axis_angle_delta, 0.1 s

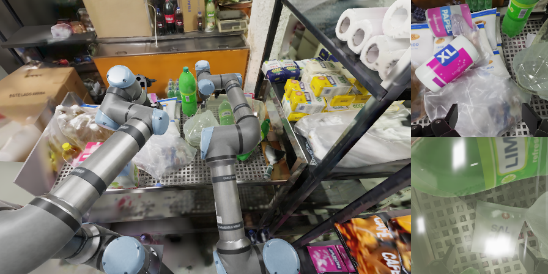R 843 -3 85, 1 -5 -100, -98 18 -2, 87. L 544 250 323, 42 0 -91, 0 -100 0, 87. Camera -120 -25 940, 65 2 -76, 1 -100 -2

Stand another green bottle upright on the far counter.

right position: 0.4 -1.2 1.3; rotation: -0.24 0.01 0.97 10.5; gripper: 8.4
left position: 0.0 0.0 0.0; rotation: 0.27 0.48 0.83 0.1; gripper: 8.8
